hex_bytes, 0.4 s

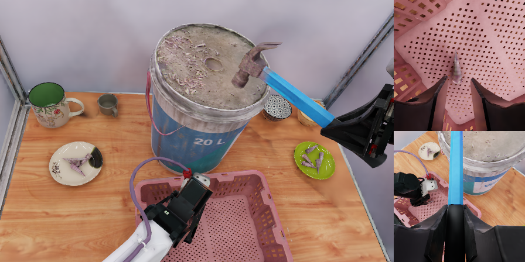R 307 394 317, -75 36 56, 62 6 79, 21. L 87 783 248, 25 86 44, 92 -7 -37, 33. Camera 867, 13 81 57, 99 -16 0

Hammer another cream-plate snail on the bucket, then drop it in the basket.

8137F67EF8038157F9FFF88C66254483774B99C9ED
